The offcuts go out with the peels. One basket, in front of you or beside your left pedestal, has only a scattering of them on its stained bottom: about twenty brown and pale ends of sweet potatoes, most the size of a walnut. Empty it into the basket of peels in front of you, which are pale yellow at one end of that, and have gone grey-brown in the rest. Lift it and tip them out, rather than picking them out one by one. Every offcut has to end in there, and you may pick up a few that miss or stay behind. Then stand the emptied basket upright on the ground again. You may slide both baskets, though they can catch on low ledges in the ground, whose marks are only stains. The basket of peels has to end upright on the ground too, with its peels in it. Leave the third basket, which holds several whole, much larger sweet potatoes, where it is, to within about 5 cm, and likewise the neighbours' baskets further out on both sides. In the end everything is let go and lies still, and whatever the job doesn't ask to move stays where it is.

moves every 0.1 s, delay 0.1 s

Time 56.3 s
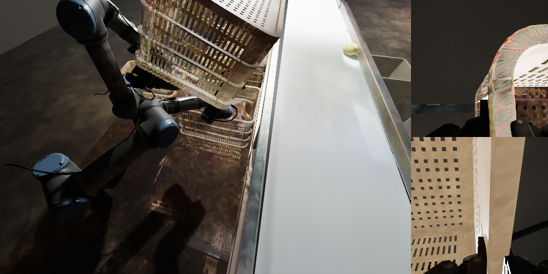C552 R544613439552418525584544470014 L449574403525417450585544470014

R502501500
R502501500
R503503500499500502490 L501497500500501502490
R503504499499500503490 L504494501500501503490
R503508498497501507490 L511484504498501507490
R502511496496502510490 L516477506496501509490
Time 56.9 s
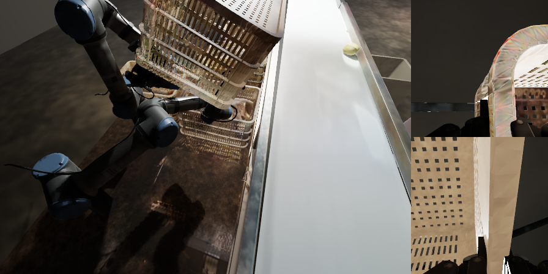C552 R545614439554420526583546469014 L451572404527418450583547469014

R499516494492501515490 L523465510492501515490
R497518493491501517490 L527458512490500517490
R489519492489499518490 L528455514488499520490
R484519491488499518490 L527457515487498519490
R475521488487498519490 L523461516486497519490
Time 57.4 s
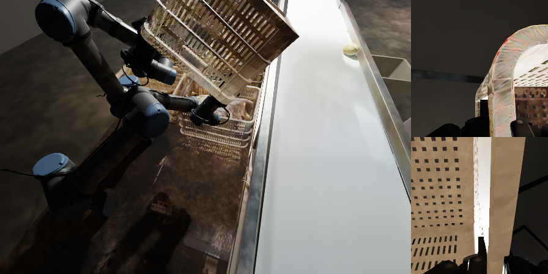C552 R542623436573442537569561460014 L463553410549421463568561460014

R471521486487498519490 L522464516486497520490
R465521482487498519490 L521469516486497520490
R462520479487498519490 L521472516486497520490
R458522475486499520490 L522479515485496521490
R456522472487499520490 L522484514485496522490
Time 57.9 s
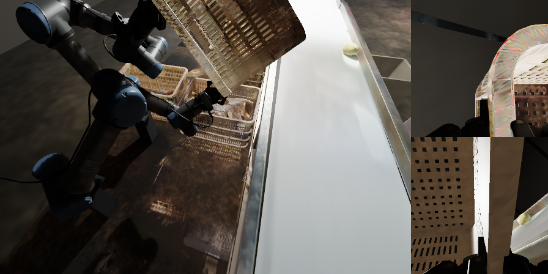C552 R526634428584476548550570448014 L474539417574435484550570448014

R454522467487499520490 L523492511485497522490
R452521465487499520490 L523496510486497521490
R449520462487499520490 L522502508486497522490
R446519460487499520490 L522506506487497522490
R444516456488499519490 L519512502487497522490
